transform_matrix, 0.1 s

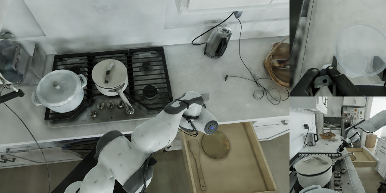R 743 -30 17, 50 51 -71, 71 -70 0, 62. Camera 195 -135 1050, 35 29 -89, 64 -77 0
matrix: 0.494 0.715 0.495 0.743 0.505 -0.699 0.505 -0.030 0.707 0.001 -0.707 0.017; gripper: 0.062

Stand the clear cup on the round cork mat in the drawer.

matrix: 0.498 0.714 0.492 0.741 0.504 -0.700 0.505 -0.031 0.705 -0.003 -0.709 0.019
